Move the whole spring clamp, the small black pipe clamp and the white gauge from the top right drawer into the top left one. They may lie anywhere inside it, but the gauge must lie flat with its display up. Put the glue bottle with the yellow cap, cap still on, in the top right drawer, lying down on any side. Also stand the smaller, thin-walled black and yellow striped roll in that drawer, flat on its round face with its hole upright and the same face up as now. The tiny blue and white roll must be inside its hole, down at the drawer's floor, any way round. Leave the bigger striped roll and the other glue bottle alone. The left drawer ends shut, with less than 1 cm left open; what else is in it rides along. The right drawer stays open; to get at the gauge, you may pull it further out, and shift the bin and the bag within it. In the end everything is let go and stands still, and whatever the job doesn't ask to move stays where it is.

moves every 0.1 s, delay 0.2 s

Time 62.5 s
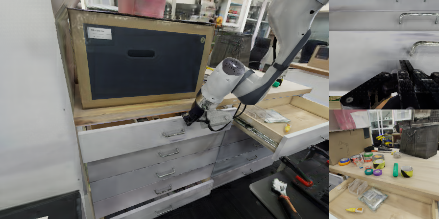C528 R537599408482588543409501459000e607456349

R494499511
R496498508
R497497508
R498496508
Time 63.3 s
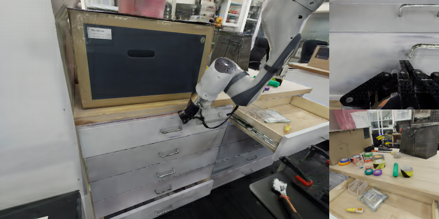C528 R534601412481589542409501458000e608458353

R499495509
R499495509
R499495509
R508488499
R517482490
R538465488498497499500
R559449487496494498500
R575436495494492496500
R567444496494492496500
R568444500493492496500
R554458494493493497500
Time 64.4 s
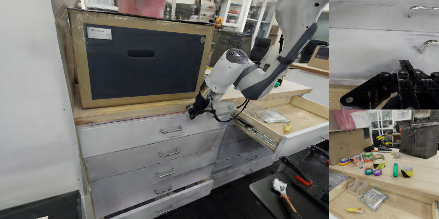C528 R544592413482590540411503454000e615450352

R554460496493492496500
R548467496494492496500
R553463501494491495500
R551467501495492494500
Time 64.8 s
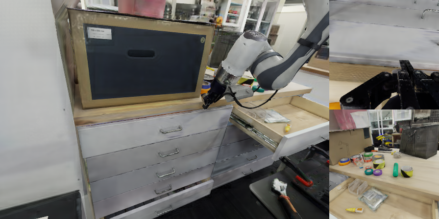C528 R557580417482592534414502448000e631441353

R557466508495491493500
R553472506496491493500
R560470514495489492500
R551476508495491493500
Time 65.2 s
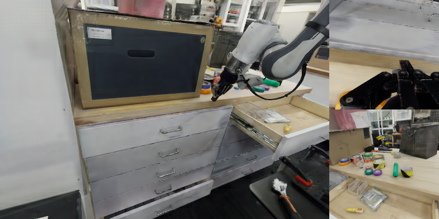C528 R567572423482594529418502443000e641436351

R557476522494489493500
R563476534492487492500
R566480551491485491540
R564482564491484491540
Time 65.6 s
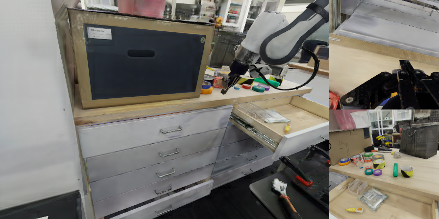C528 R580565432485596523423503436000e648433349

R558487571490484492540
R552494574489484493537
R549499576488484494528
R547501578488484495518
